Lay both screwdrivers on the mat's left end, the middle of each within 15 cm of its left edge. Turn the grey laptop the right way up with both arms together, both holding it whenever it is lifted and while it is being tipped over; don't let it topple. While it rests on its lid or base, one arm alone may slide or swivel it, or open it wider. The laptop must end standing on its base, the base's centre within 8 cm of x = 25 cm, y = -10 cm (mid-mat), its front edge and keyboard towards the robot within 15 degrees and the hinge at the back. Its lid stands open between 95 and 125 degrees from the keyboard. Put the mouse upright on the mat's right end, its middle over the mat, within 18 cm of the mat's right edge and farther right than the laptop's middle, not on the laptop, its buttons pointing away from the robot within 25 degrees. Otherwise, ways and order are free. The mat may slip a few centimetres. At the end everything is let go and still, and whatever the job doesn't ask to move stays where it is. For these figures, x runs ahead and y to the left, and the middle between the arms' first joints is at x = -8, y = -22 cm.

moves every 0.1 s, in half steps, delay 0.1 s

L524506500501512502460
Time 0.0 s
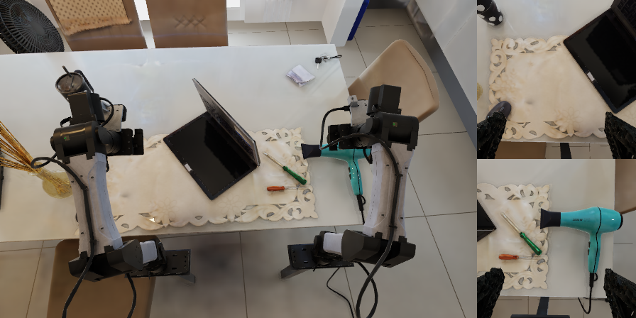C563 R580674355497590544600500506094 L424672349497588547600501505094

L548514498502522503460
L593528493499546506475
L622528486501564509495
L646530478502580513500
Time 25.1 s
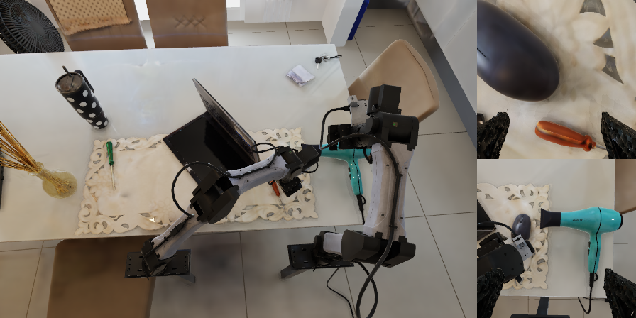C563 R580674356497590544600500506094 L543742348506598517544513411087

L468428461479588483500
L470446475483564483500
L476462480486548483500
L493460480491530484500
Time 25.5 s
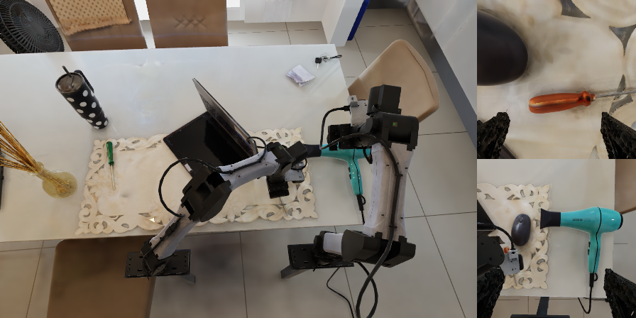C563 R580674356497590544600500506094 L535743345507600503513502401087

L510450486496520481500
L521438492500512478500
L521438492500506478500
L520438493500504478500
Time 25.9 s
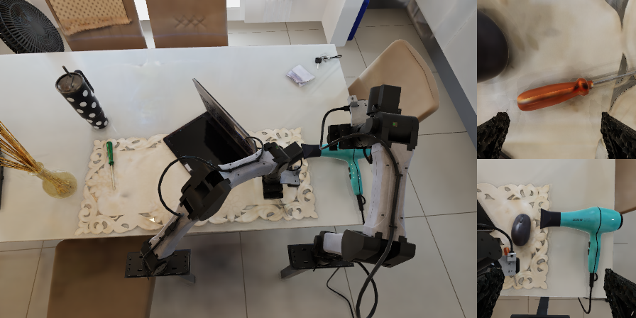C563 R580674356497590544600500506094 L534744344506600500506500400087

L520438493500504478500
L518440495501502480500
L514448500503500483500
L508468501502500489500
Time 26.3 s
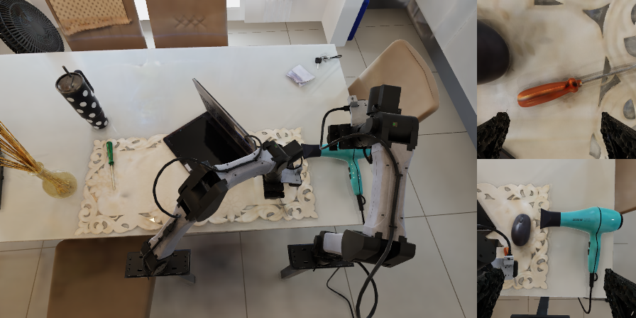C563 R580674356497590544600500506094 L536738342513599499504499400087

L504488502
L500504503
L498508501
L498508501
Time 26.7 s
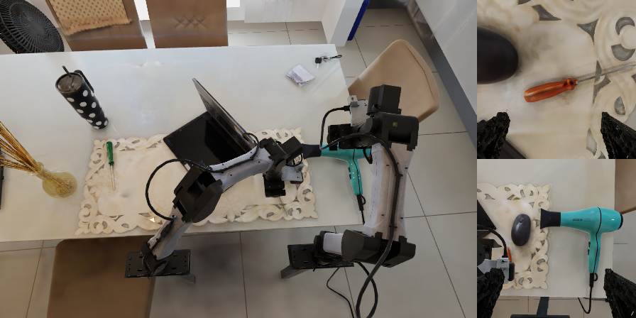C563 R580674356497590544600500506094 L536736343516599500504499400087

L498506501
L501504502
L500504500
L498504501
L500504500
L500504500
L498504501
L492504499504522509495
L483502497507544517495
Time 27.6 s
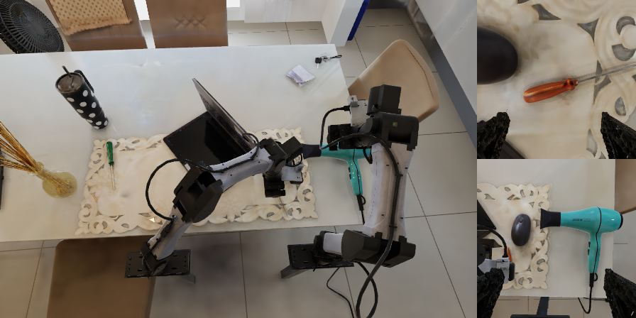C563 R580674356497590544600500506094 L536736343516599500502499400086

L483500497510570522495
L484500499515588529495
L483506497514602534495
L479510490512612538495
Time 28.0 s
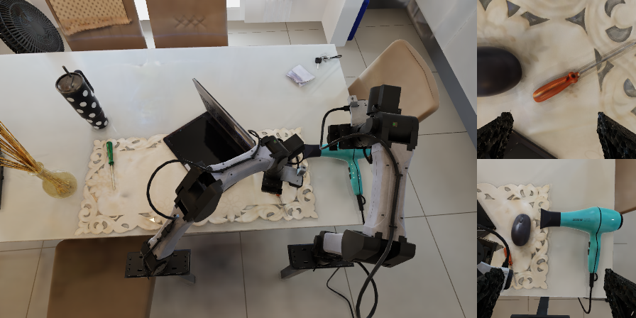C563 R580674356497590544600500506094 L536733345512599503468507406079

L483506490509614538495
L485500493508614536495
L493502500507602531495
L497510502508592529495
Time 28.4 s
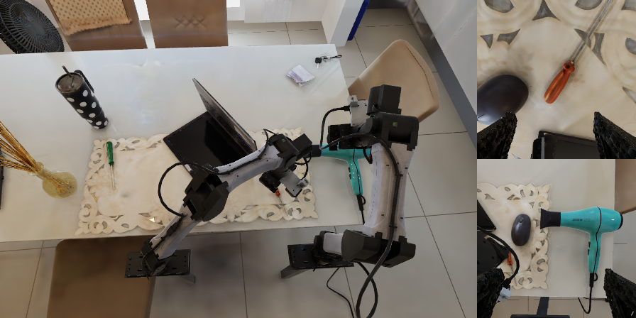C563 R580674356497590544600500506094 L538731346506600506424508435072

L492528499504570527495
L487542492501554526495
L483540490499534523495
L485530489499520520495
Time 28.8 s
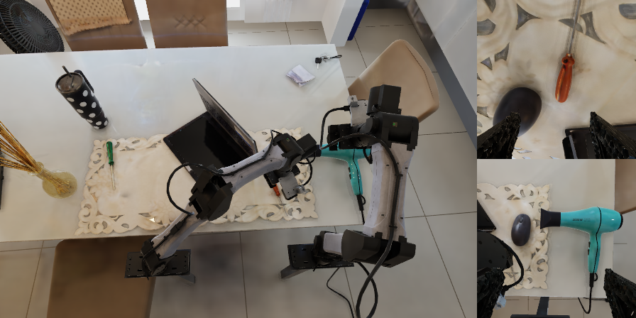C563 R580674356497590544600500506094 L539733348503600507409505459065

L486522488499512516495
L486520488499508516495
L486520488499506516495
L488520486499504516495
